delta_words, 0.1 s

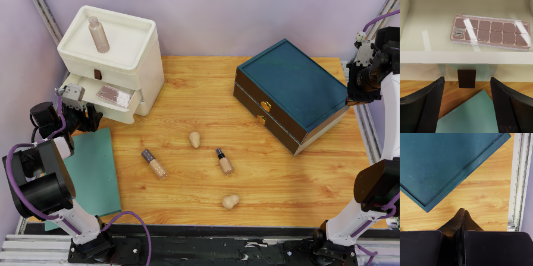R 408 693 511, 4 88 48, 100 0 -8, 0. L -360 844 580, 29 33 90, 95 1 -31, 59. Camera 960, 0 86 51, 100 0 0

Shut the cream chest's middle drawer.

R right 0 tipaway 0 L right 10 away 36 tipaway 1 tipright 1 close 1
